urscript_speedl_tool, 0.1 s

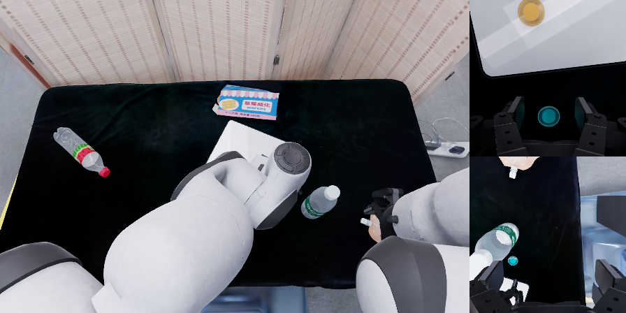R 254 539 65, 0 100 2, -10 1 -100, 85. L 108 798 205, 2 100 2, 52 -3 85, 50. Camera 863, -1 92 39, 100 1 0

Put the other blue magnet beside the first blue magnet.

speedl(in_tool([0.000, 0.000, 0.000, 0.00, 0.00, 0.00]), a=5) # right
rq_move(0) # right
speedl(in_tool([-0.040, -0.008, 0.050, 0.04, -0.01, -0.01]), a=5) # left
rq_move(106) # left
